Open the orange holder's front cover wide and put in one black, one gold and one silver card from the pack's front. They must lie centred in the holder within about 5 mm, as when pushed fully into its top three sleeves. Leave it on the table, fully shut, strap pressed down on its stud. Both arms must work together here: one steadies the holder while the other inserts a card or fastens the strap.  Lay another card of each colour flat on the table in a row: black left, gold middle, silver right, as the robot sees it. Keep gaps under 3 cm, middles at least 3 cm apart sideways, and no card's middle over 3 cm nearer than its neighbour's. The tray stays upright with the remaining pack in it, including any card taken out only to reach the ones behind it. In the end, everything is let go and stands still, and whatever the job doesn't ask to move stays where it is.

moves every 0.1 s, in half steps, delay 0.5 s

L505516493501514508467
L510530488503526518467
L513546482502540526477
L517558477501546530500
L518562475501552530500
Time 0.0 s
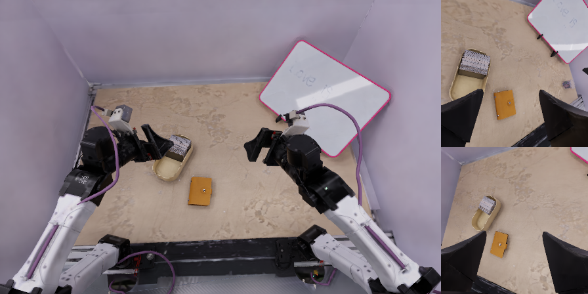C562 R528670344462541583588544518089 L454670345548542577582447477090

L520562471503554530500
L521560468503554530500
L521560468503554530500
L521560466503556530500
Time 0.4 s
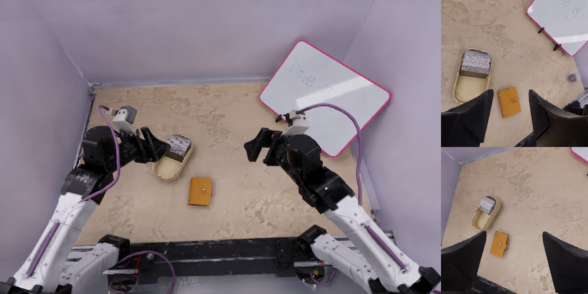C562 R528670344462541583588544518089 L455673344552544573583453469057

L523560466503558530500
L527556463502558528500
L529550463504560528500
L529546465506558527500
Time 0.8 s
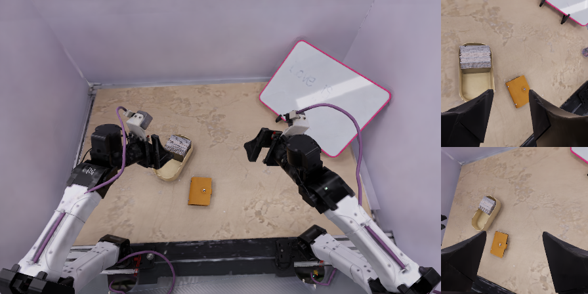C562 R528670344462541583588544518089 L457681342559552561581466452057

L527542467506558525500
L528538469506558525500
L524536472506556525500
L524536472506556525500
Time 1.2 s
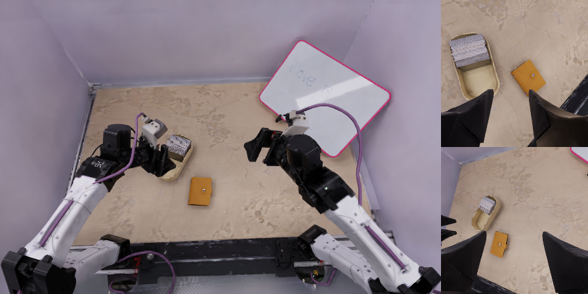C562 R528670344462541583588544518089 L459691339562563547572477435057

L522538472506554525500
L518542475506554527500
L515542477506552527500
L511544480507552529500
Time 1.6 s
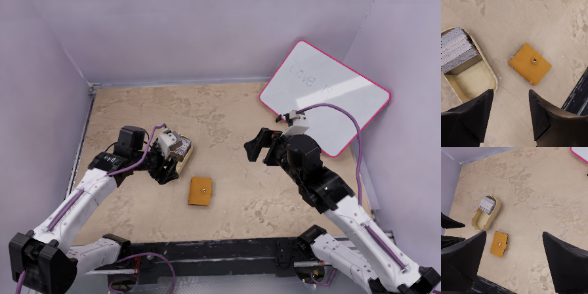C562 R528670344462541583588544518089 L462700334562573529554488417057

L509544482507552529500
L508546485507552529500
L506548489505552530500
L503550491504542524500
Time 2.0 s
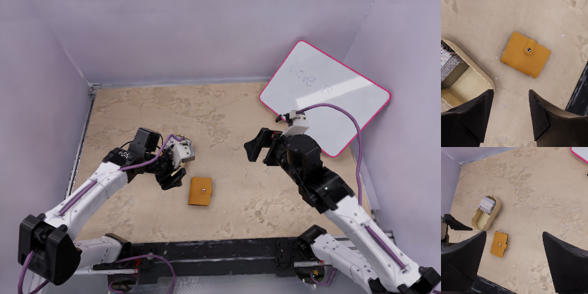C562 R528670344462541583588544518089 L465708330558580515533494406057

L501546496503530516500
L501540496504522510500
L503536495503516506500
L503530491501514504500
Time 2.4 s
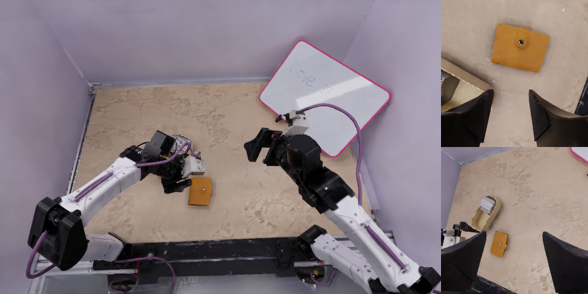C562 R528670344462541583588544518089 L467715328549587505513499401057

L502530489498510502500
L502526489498508502500
L502528489496506501500
L502530489496506501500
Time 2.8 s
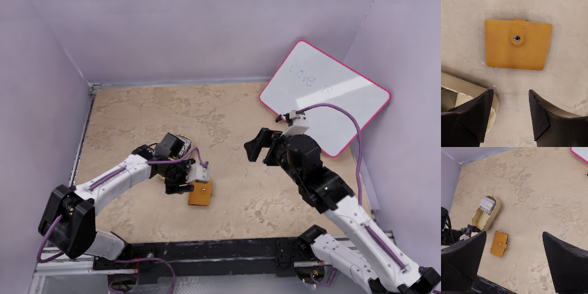C562 R528670344462541583588544518089 L467721328542591501499501400057

L504530487496506501500
L504528487496506501500
L504520487
L504514489
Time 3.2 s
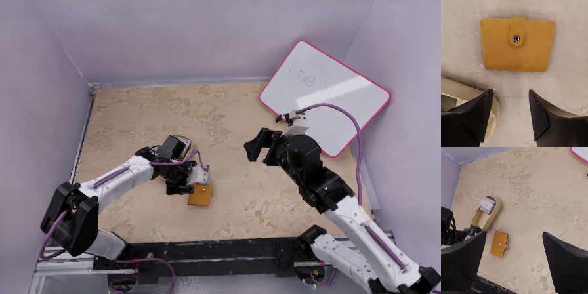C562 R528670344462541583588544518089 L467724328541591501497502400057

L502512488
L502510486496504501500
L502510486496504501500
L501510484496504501500
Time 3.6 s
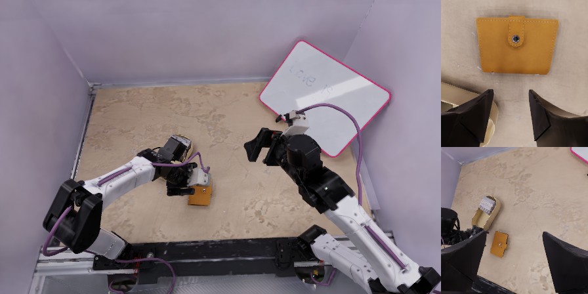C562 R528670344462541583588544518089 L467727328541591500496502400057

L502510486496504501500
L500506490
L501502496
hold
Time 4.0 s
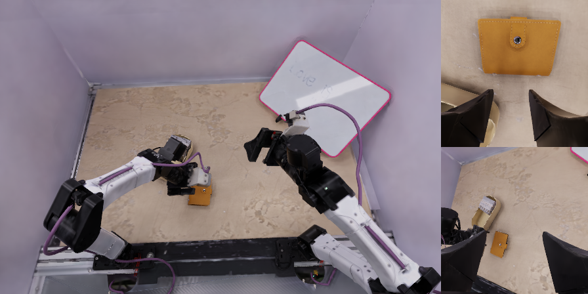C562 R528670344462541583588544518089 L467728329541591501496503400057

hold
R514510502488512502460 L504514497
R529520502478526503460 L506526499
R541528504468536505465 L510532498
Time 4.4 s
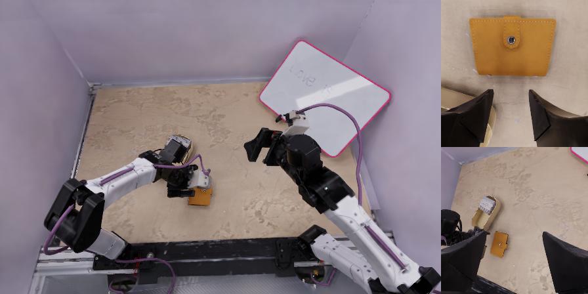C562 R528670344462541583588544518089 L467729327540591499495501400057

R554520508467546507491 L514526500
R558514511467550507495 L525512504
R560512509467552507500 L531502505
R559516505465552508500 L542498508
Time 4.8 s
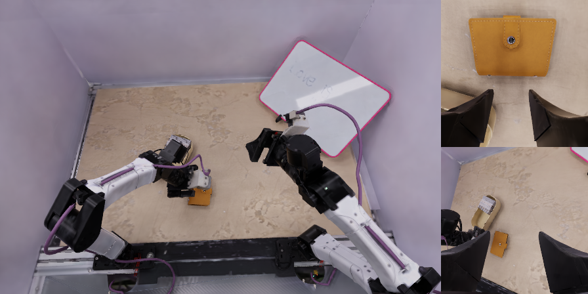C562 R529671343463543582588545516064 L467730327540592499494501400057

R561514502467552507500 L548498511500492498500
R561514502466552505500 L565498514500486498500
R559518501464552506500 L576498518500480498500
R559518501464552506500 L584498521502478498500
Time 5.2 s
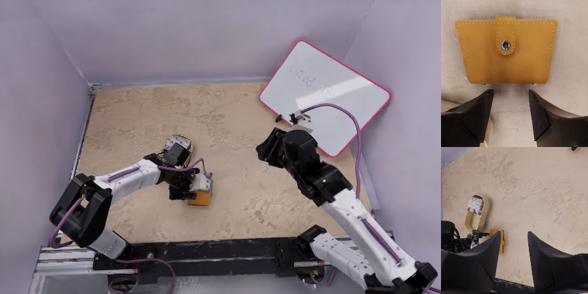C562 R534677344476558578588546492042 L468734326540592497493500400057

R561518498464552504500 L587498525502474498500
R560518497466552503500 L587498525501474496500
R500500500500500500500 L500500500500500500500
R500500500500500500500 L500500500
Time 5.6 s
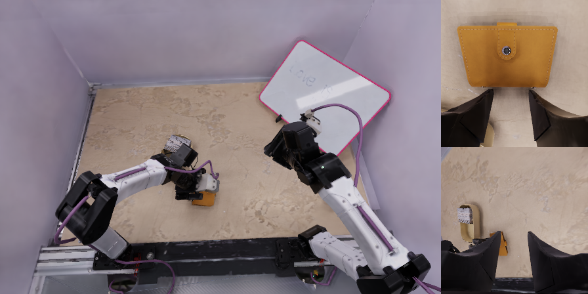C562 R541682344491571570582545465042 L474734326539592497493500400057

R494494499506494499500 L483502495
R505492505 L483502493
R507494505 L483502493
R505494505 L483502493
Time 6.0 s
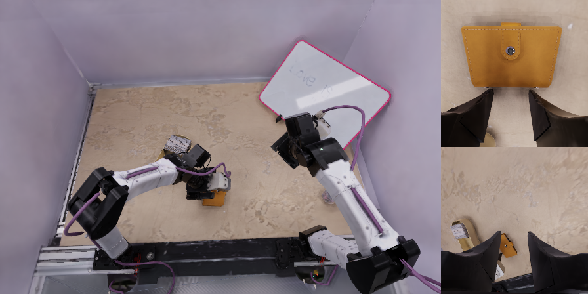C562 R549687345503583556571538440042 L483734327539592499497500400057

R505494505 L483498493
R505494505 L483494493
R505494505 L483490493
R505494505 L483486493
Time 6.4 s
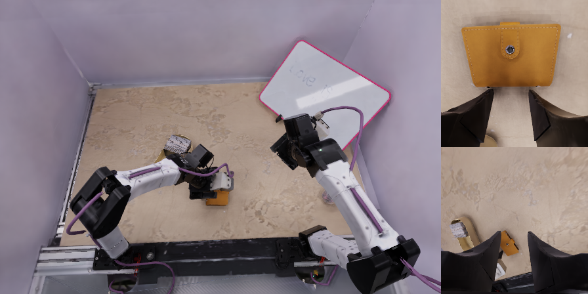C562 R547687345502582557572538442042 L485734327541591499495501400057

R505494505 L483486493
R503494504 L485486494
R503494504 L485486494
R501494504 L485486494
R501494504 L485486496
R501494504 L485486496
R501494504 L488486498
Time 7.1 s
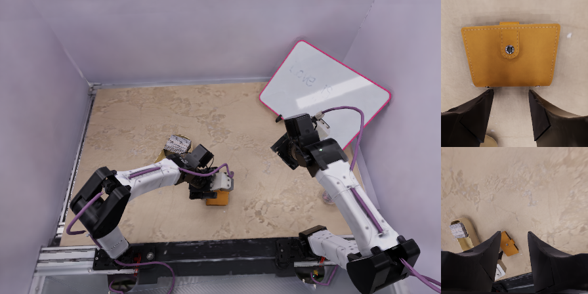C562 R548687345502582557572538442042 L485734327541591499495501400057

R501496504 L495486505
L501490506
L503496506
L505500503
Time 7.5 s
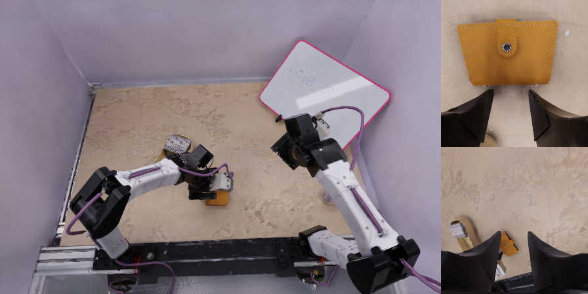C562 R548687345502582557572538442042 L484734326539592497495500400057

L503500504
L503500504
L503500504
L505500503
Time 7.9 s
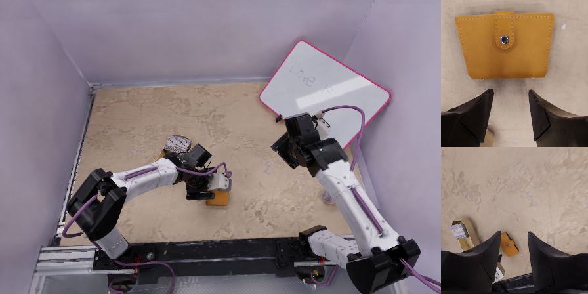C562 R548686345503582557572538442042 L482732326539592497495499400057

L505500503
L505500503
L505500503
L502500502
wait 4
R508506501492508501500
R531520503476526504500
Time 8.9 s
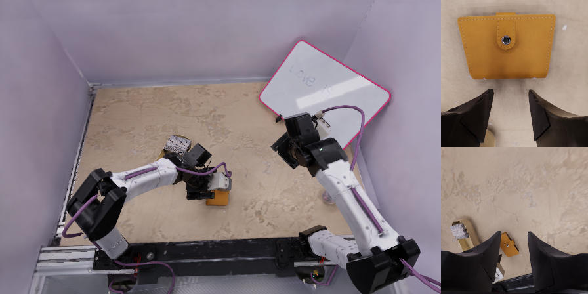C562 R548686345503582557572538442042 L483732326539592498496500400057

R561540500454552505500
R585560488433576509500
R592568467421588513500
R579560451424586516500
R553542441440568516500
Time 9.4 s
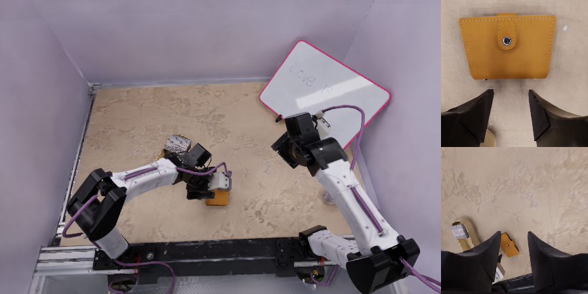C562 R549686346504582557571538441042 L483732326539592498496500400057

R519520442459542513500
R496506448475522510500
R487500457483510507500
R488502465485508506500
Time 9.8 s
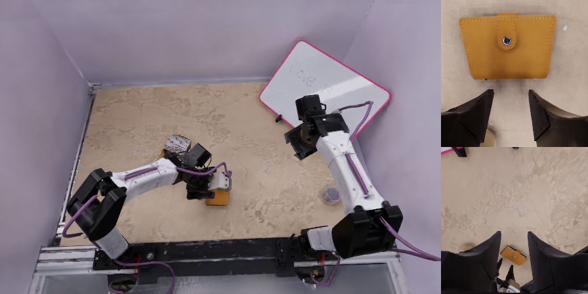C562 R563693351518594530544520413042 L483732326539592498496500400057

R489500467487506506500
R489502469487506506500
R490502473489504506500
R493502479492502503500
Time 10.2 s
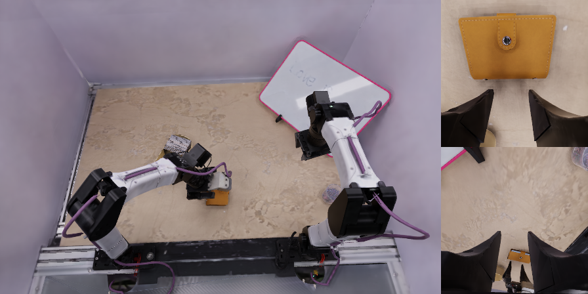C562 R569697348519598511524507403042 L483732326539592498496500400057

R496502486
R497502494
hold
hold
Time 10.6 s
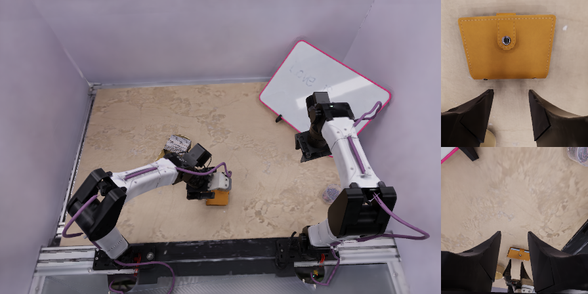C562 R568697346518598508522504403042 L483732326539592498496500400057

hold
L504500501
L512500502502496498500
L516500501502494498500
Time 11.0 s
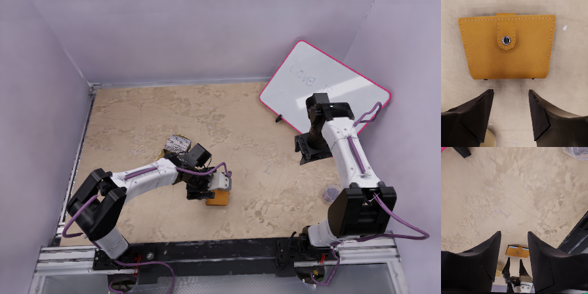C562 R567697345516599505521502402042 L483732326539592498496500400057

L516500501502496498500
L511500502
L508502501
L508502501
L508502499
L508502499
L506502499
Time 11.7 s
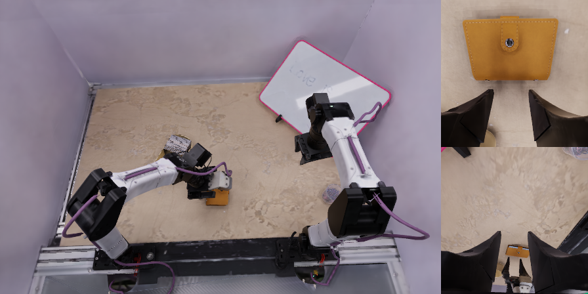C562 R567697345516599505521502402042 L483732327540591499497500400057

L506502499
L504502499
hold
hold
L499502504
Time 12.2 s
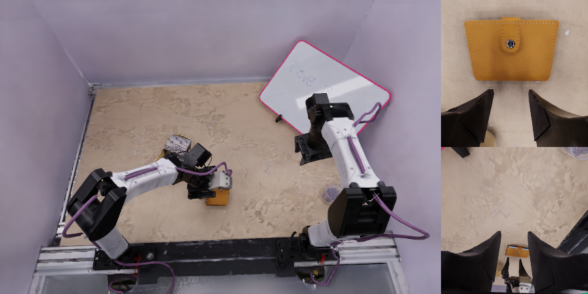C562 R568697344516599505521501402042 L484732327541591499498500400057

L499502504
L499502504
L499500504
L501498504
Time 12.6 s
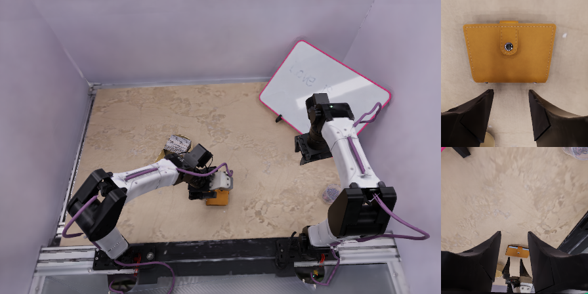C562 R568697345516599505521502402042 L484732326541591499498500400057

L501498504
L501498504
L501498504
L501498504
L500498502
hold
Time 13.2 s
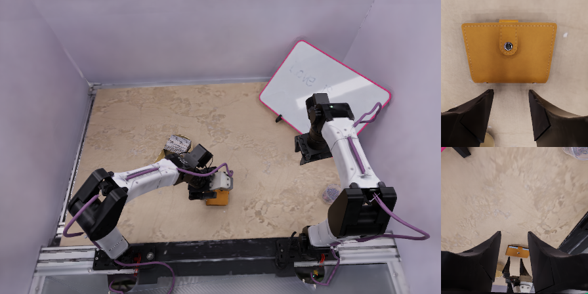C562 R568697345516599505521502402042 L484732326540591499498500400057

hold
hold
L510500500
L522500499
L533500501500496500500
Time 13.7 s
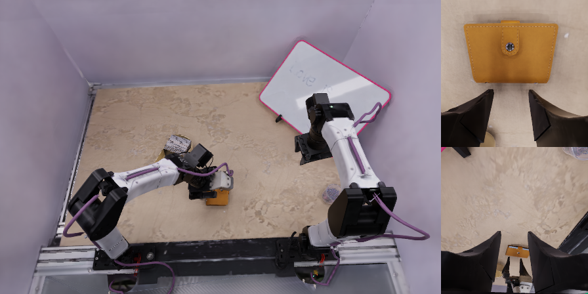C562 R568697345516599505521502402042 L484732327541591500498500400057

L538500500500494500500
L547500505500488498500
L556500507500486498500
L562500510500482498500
L567498512500482498500
L567498512500480498500
L565498512498480498500
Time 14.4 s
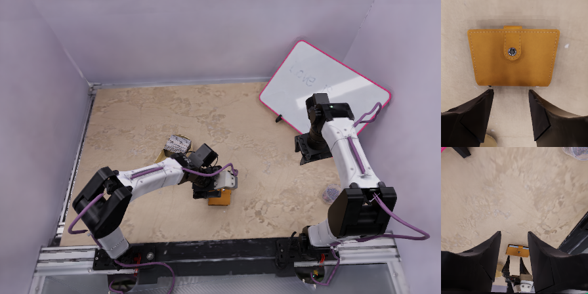C562 R568697345516598505521502402042 L488732327540592500498501400057

L563498512498478498500
L562500510498478498500
L560500509498478498500
L559500505498480500500
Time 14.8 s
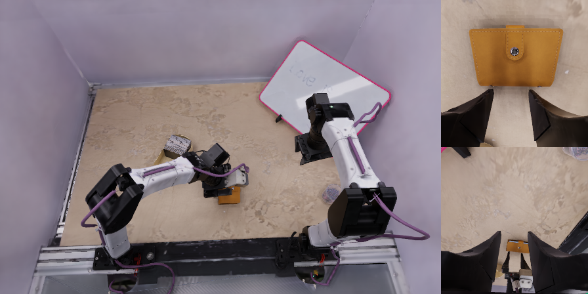C562 R568697345517598505521502402042 L498732329540592503504501400057

L560500507498482500500
L558500507496484501500
L556502505496488503500
L552504506496492503500
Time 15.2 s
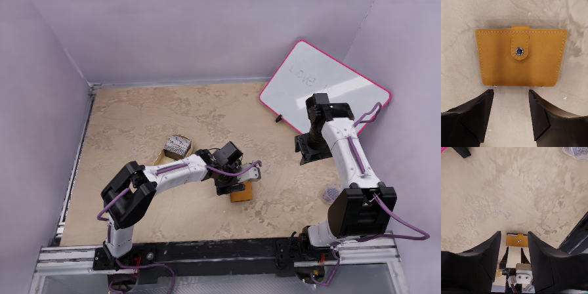C562 R568697345517598505521502402042 L508732332541591507513502401057

L541504502497494505500
L532504499497496505500
L509500493497496505500
L494494489497498505500
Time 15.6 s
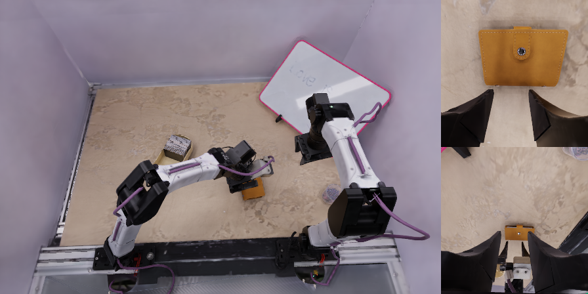C562 R568697345517598505521502402042 L518732335542590510519502402057

L484472486
L482448487
L486448488
L493448493
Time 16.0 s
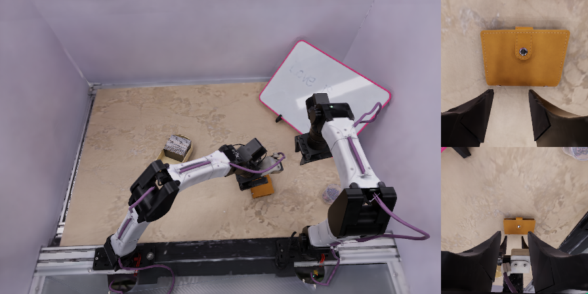C562 R568697345517598505521502402042 L526731337542590511521502402057

L495456495
L495460495
L497460496
L500458498503498493500
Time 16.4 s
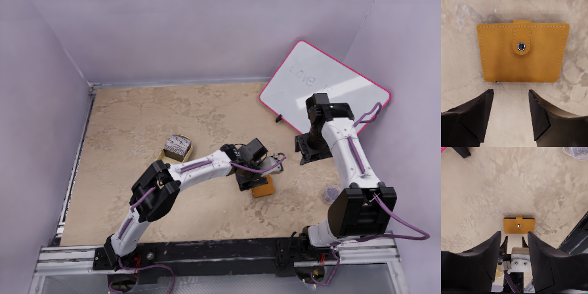C562 R568697345517598505521502402042 L525731336539592509521501402057

L500462498503498493500
L502470500
L500490498
L497510496
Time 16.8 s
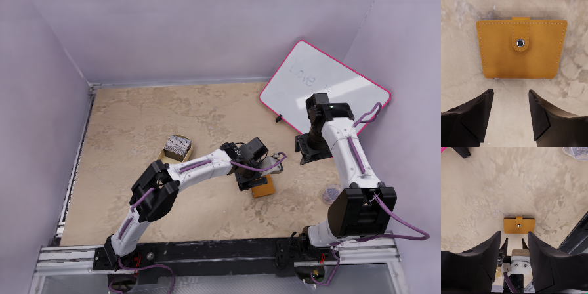C562 R568697345517598505521502402042 L524730336537592508521500402057

L495516497
L497516496
L497516496
L497516496
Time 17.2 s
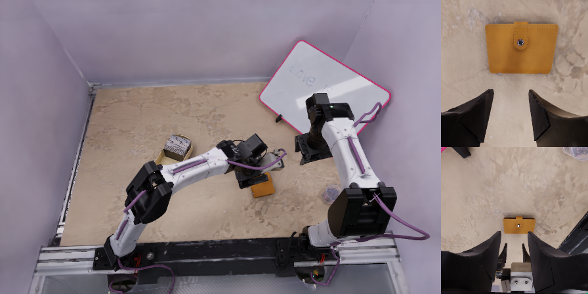C562 R568697345517598505521502402042 L525723336541590511522502402057

L497516496
L497514496
L497514496
L497514496
L497514496
L497514496
L498512498
L500508500
L500502500
hold
L502496502
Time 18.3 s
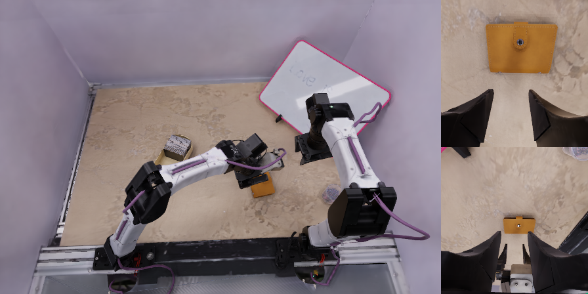C562 R568697345517598505521502402042 L524724336541591510522501402057

L502496502
R487508494 L504494501495486495460
R474516490 L507492503490472489460
R463522486 L509490503486460486460
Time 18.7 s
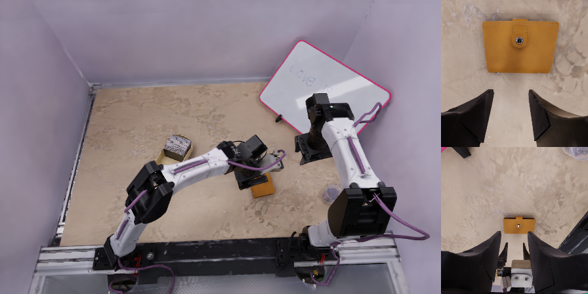C562 R568697345517598505521502402042 L524725335540591510522501402057

R459522486 L511488504483454482482
R460522490502508502500 L514480510482450478489
R460522492502510502500 L516472514482450477500
R460522492504510501500 L516464514484448474500
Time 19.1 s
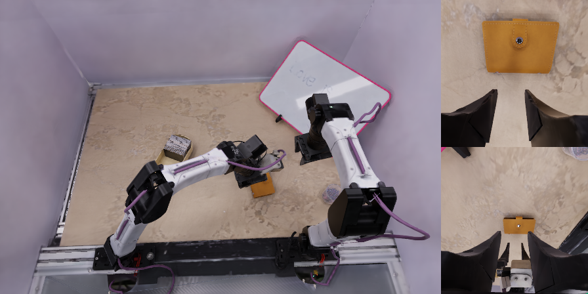C562 R567698344517598505522501402042 L524725335540591510524500403031

R460522492504510501500 L517458518483448472500
R460524492504510501500 L515454518485446470500
R462524492504510501500 L520446521487446470500
R465528493502510502500 L522438523489446467500
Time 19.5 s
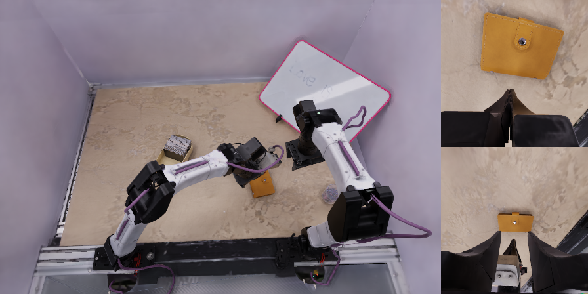C562 R560702341516599504524500403042 L524729333540591510545490411000

R465530493502510502500 L524436525489446467500
R469534497502510502500 L520442525489446467500
R469540497502510502500 L518444525489444469500
R474544500502508500500 L519448527489444469500
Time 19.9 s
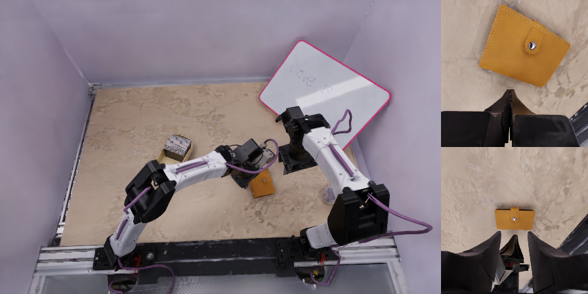C562 R554706339516599504524500403042 L524731332541590510562480424000

R476548502502508500500 L521448529489444469500
R480552503500508500500 L519448531491444469500
R485554504500508500500 L517448534493446471500
R489544506498506500500 L516446534498456474500
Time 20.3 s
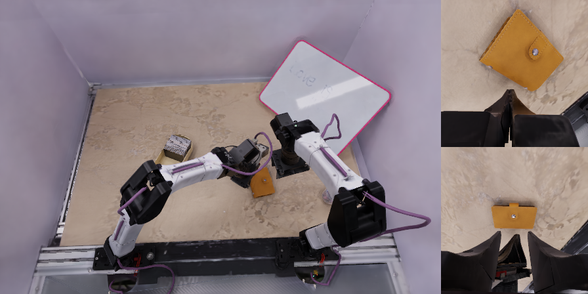C562 R549710337516599505523501403042 L526730331545588514576469443000

R489536506 L516444536500462476500
R489530506 L516446536502466477500
R490532502 L511448533503470479500
R491532497498506498500 L509450533503472481500
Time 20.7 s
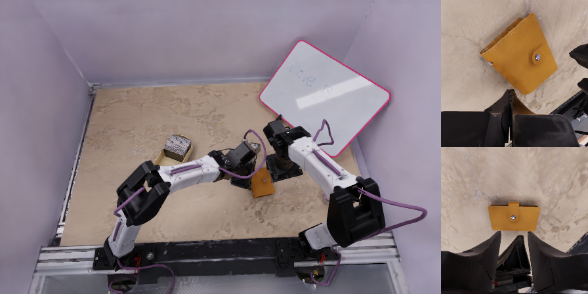C562 R546717336516599505522502402042 L527730330548586516585459466000

R493528497498506498500 L509450531505476483500
R495522497496506499500 L511454531501468482500
R498516500496504499500 L511456531499458478500
R500512500496504499500 L513460530496452476500
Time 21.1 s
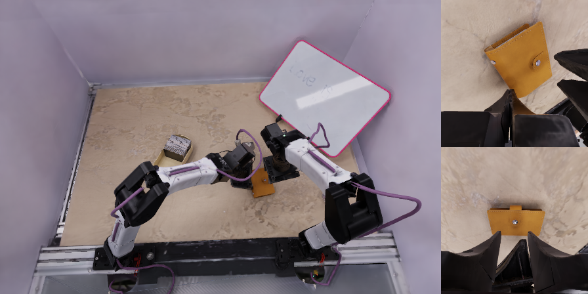C562 R544721337515599506522503402042 L528730331550585520587453483000

R500510498 L515462532494448477500
R500510498 L515462532499458480500
R502510498 L513462530503472483500
R502508498 L510462527508482487500
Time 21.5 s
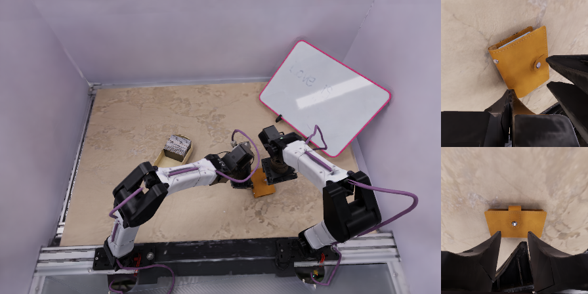C562 R543723337515599507521503402042 L528730331550584522586450497000

R500506498 L510462523511490490500
L508462523511492490500
L507462521513494492500
L507464519511496492500
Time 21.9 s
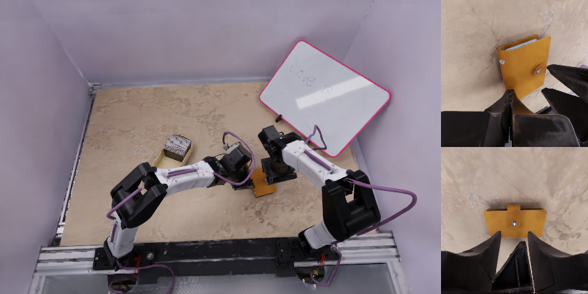C562 R543724337515599506521503402042 L529730332550583526583446515000

L506466515509498493500
L505478507505500495500
L502492502
L500504498
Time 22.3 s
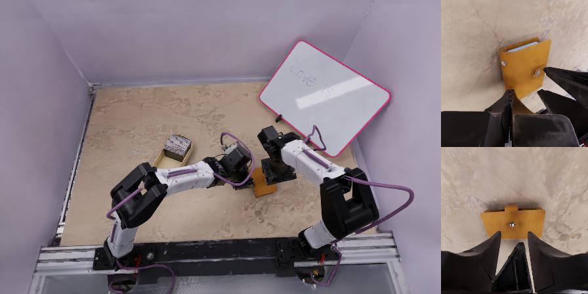C562 R543725337516599505520502402042 L529730333550582529581445519000

L498506498
L498506498
L498506498
L498506498
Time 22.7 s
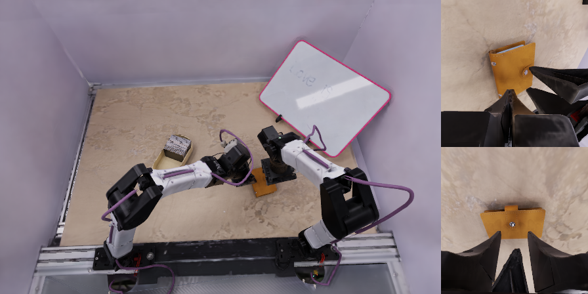C562 R543725337516599505519502402042 L530725336552578533579440517000

L498506498
L498506498
L498506498
L500506498
L498506498
L498506498
L500504498
L500504498
L500504498
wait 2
R507500505500492500500 L509510505500496500500
R512500510500484500500 L515518508500492500500
R512498510500486500500 L522524511500490500500
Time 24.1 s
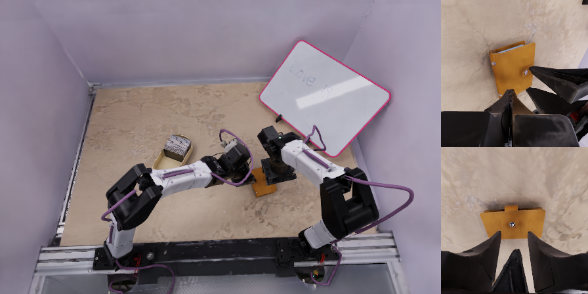C562 R543725337516599505519502402042 L530725336552579533579441517000

R508498511500488500500 L529528514500488500500
R504504512502494502500 L522534509502488498500
R502510512 L511538504503490495500
R502514512 L502544500503492495500
R502518510 L493556493502494498500
R503518508 L486562490
